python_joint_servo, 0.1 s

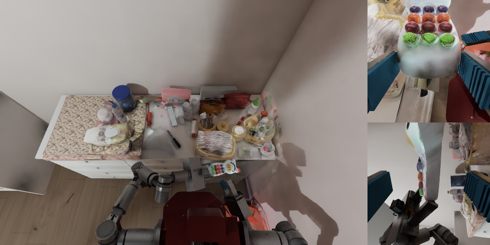R joints 40 -94 46 125 -11 19 -106, 244 -144 170, 88 40 24, 16 24 -96, 74. L joints -150 -103 159 -123 -39 97 -26, 297 -55 200, 27 -66 -70, -96 -18 -20, 60. Camera 76 50 1128, 48 3 -88, 1 -100 -2
right.servo_j([0.702, -1.636, 0.801, 2.175, -0.191, 0.337, -1.845])
right.gripper.move(0.074)
left.servo_j([-2.625, -1.798, 2.777, -2.148, -0.681, 1.700, -0.457])
left.gripper.move(0.060)

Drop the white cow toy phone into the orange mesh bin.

right.servo_j([0.748, -1.664, 0.799, 2.181, -0.193, 0.274, -1.842])
right.gripper.move(0.073)
left.gripper.move(0.020)
